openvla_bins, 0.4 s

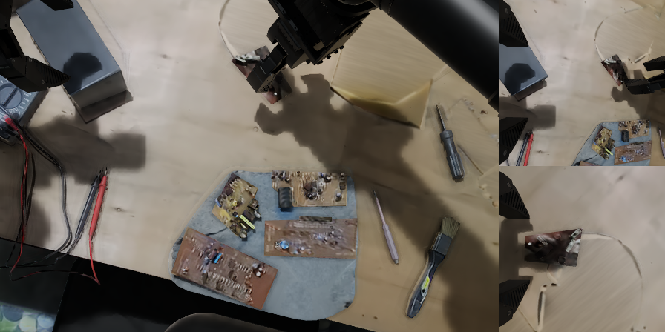R 52 -147 830, -13 17 98, 80 -57 21, 77. L -226 -149 660, 30 16 94, 1 99 -17, 87. Camera 854, 13 -17 -98

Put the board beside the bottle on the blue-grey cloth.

127 130 137 127 128 128 181 128 128 128 128 128 128 207
